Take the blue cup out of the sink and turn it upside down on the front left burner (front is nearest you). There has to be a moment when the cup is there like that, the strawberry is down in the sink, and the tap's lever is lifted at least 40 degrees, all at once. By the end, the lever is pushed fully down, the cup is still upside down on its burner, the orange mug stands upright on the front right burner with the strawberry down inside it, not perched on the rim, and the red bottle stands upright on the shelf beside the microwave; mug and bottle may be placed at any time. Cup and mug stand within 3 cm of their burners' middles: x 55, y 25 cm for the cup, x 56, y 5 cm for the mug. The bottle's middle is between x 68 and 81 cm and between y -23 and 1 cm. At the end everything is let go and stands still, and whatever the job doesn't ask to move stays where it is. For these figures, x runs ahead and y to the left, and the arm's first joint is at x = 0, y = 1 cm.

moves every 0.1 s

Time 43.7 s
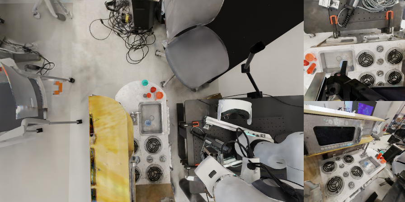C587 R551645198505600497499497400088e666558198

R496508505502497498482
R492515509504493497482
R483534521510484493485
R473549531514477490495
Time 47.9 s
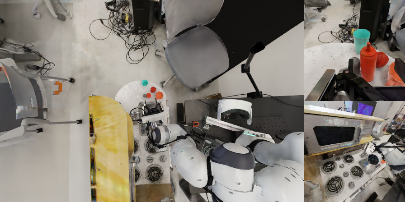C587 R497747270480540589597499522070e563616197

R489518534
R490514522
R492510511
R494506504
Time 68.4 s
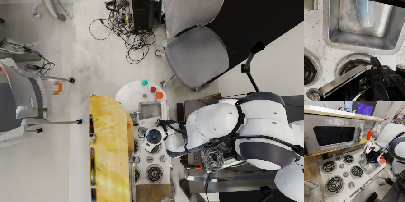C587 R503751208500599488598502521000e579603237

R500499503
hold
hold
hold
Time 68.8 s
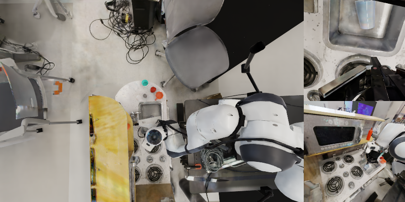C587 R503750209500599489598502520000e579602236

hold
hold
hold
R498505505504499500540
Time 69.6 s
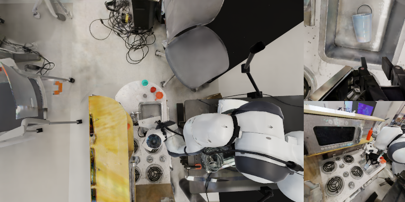C587 R503755215501600505597498523037e575602228

R482526527526493501538
R484523520520494501528
R488522517515496500519
R493519513509497499509
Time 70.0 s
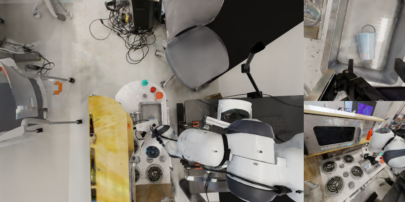C587 R499758219498597524596495527070e569604216

R496517511506498498500
R498514509504499498500
R499513507503499498500
R499513505503499498500
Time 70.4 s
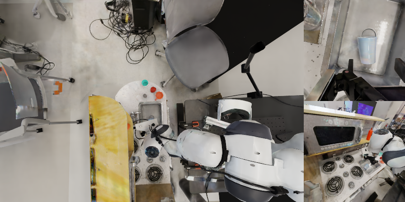C587 R499759221498597526596495528070e569605215

R500513504502499498500
R499512502
R499509500
R499505499
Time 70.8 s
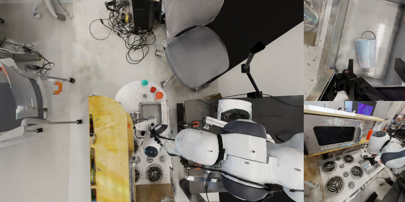C587 R499762222499596528596493528070e568608215

hold
hold
R501497500
R501497500
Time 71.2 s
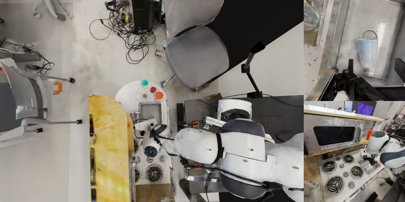C587 R498763222499596527596493528070e567609216

R502498500
R502498500
R502498500
R502498500
R502498500
R502498500
R502498500
R502498500
R502498500
R501498500
R501498500
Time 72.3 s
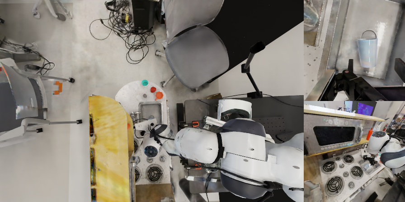C587 R499762222499596527596493528070e568608216

hold
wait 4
R499508501
R499516503
R499534505499498500500
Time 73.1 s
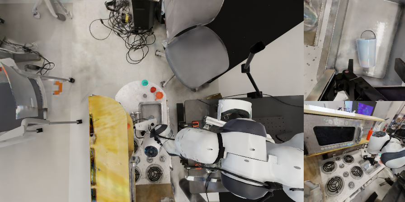C587 R499762222500596527596492528070e568608216

R499552508
R495559508498497501500
R491561507498497501500
R488550504498497502500
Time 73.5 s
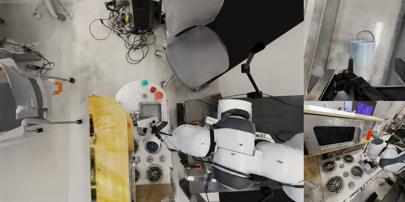C587 R502775225502596527595490529070e565617218

R486539502498497502500
R488526501499498503500
R491517502499498503500
R492512502499499503500
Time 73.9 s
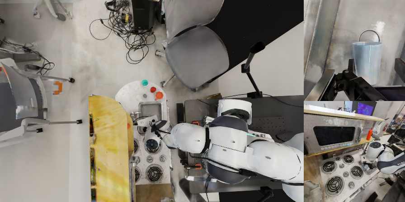C587 R501781225501597526595490531070e564623218

R493510501
R493509500
R493509499
R493509499
R493509499
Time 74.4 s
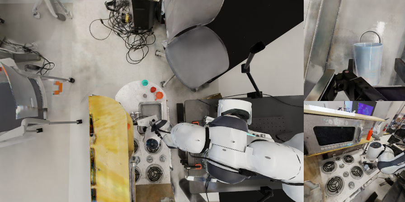C587 R501781225500597526595491531070e564624218

R494509500
R496508500
R497505500
R498502499
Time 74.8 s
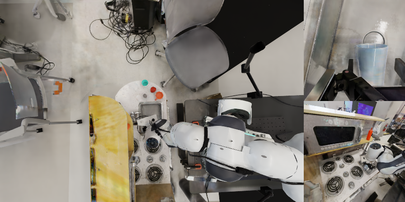C587 R500783225499597525595493531070e564626218

hold
hold
hold
R501498501
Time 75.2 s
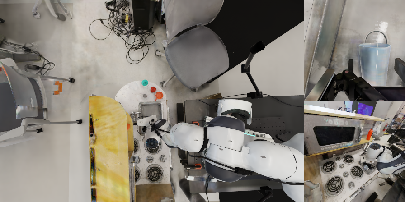C587 R499783225499597525595493532070e564627218

R502499501
R502499501
R502499500
R501499500
R501498499
R501499499
R501499500
R501498500
R501499499
R501499500
R501499500
R501499499500500500460
R501499499500500500460
R501499499500500500460
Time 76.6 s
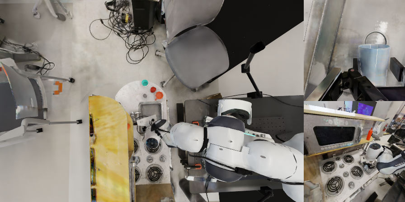C587 R499783225499597525595493532052e564626218

R501499500500500500460
R501499500500500500460
R502499499500500500460
R501499500500500500460
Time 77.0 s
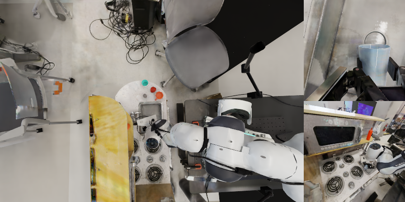C587 R500783225499597525595493531045e564626218

R501499500500500500460
hold
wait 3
R500490500500501501490
R500480499499502501490
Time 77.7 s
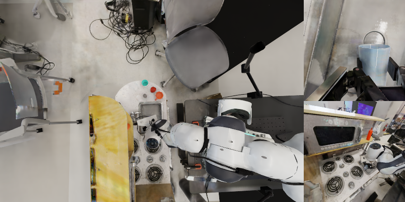C587 R500782225499597525595493531045e564624218

R502457498498504502490
R503436498498505504490
R507424487497508504490
R512419476497509504490
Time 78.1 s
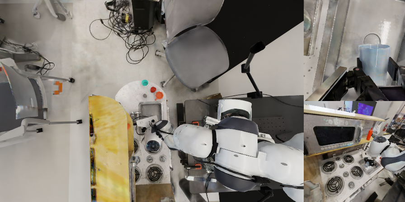C587 R498767224495597525596498526045e567612217

R517439453497510502490
R521461434499510501490
R521482422500509499490
R519495417502509498490
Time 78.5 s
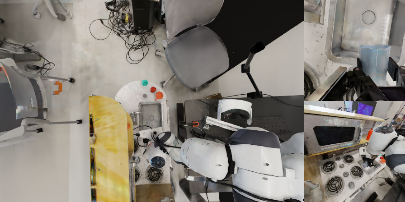C587 R502754205494597523598502518045e570599209

R513509435502508498490
R508518456502506498490
R502521481502505499490
R498523497501504499490
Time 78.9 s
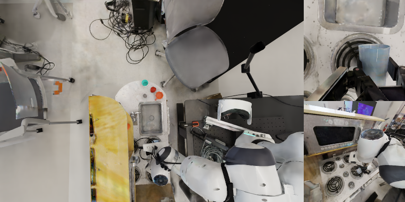C587 R506756189496597525599501514045e569599199

R494521505
R491517505
R489513502
R489511500
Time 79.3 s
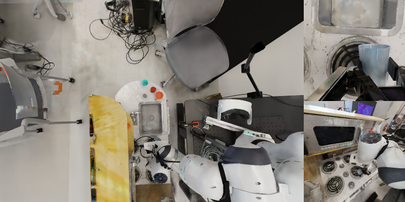C587 R508759191497597525599500512045e568601199

R489509499
R489509499
R490508499
R490508499
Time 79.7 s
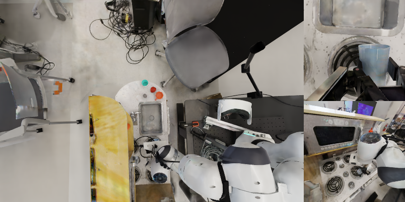C587 R507760190497597525599500512045e568602199

R492508499
R494507499
R497504499
hold
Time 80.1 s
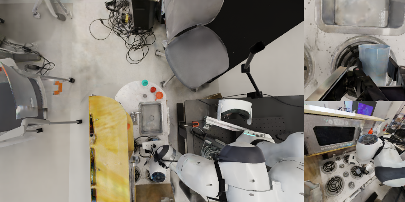C587 R505762190497597525599500511045e567604199

hold
R501498501
R502498501
R502498501
R502498501
R502498501
R502498501
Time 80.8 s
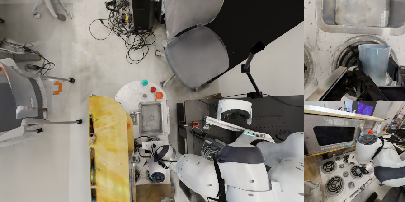C587 R505762190497597525599500511045e567605199

R502498501
R502498501
R502498501
R502498501
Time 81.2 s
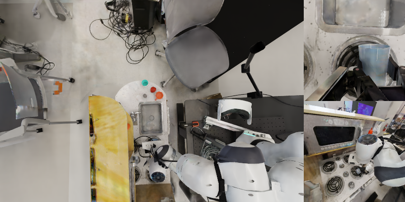C587 R505762190497597525599500511045e567605199

R502498500
R502498500
R501498500
R501498500
R500498500
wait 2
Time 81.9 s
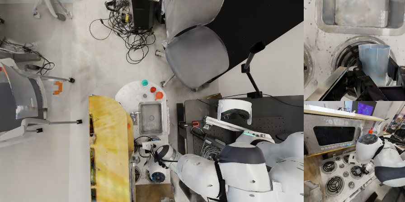C587 R505761190497597525599500511045e567604199

hold
hold
hold
R500500500500500500533
R500500500500500500533
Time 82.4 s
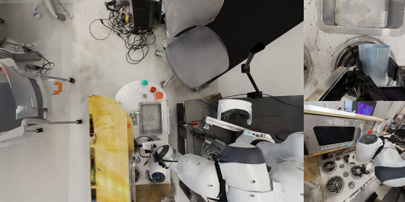C587 R505761190497597525599500511049e567604199

R500500500500500500533
R500500500500500500526
R500500500500500500516
R500500500500500500507
